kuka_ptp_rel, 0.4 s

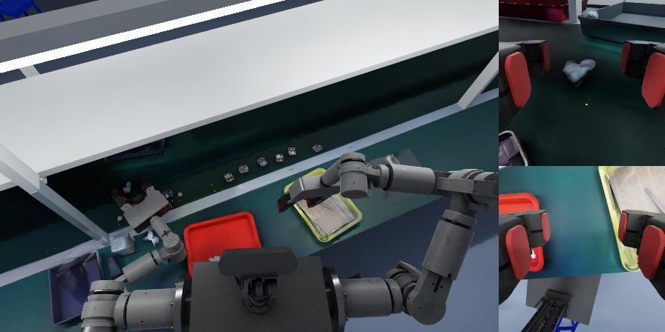R joints 33 66 0 -104 -66 -82 -107, 387 -173 194, 17 20 -96, 17 -97 -17, 106. L joints -90 -71 146 -100 62 93 -97, 601 586 43, 75 60 -28, 62 -78 -4, 106. Camera -115 13 1293, 53 -1 -85, -5 -100 -2

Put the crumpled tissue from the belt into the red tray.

L: PTP_REL {A1 0.16, A2 -0.09, A3 -0.14, A4 0.98, A5 0.37, A6 -0.42, A7 -0.64}
L: GRIP(105.7)
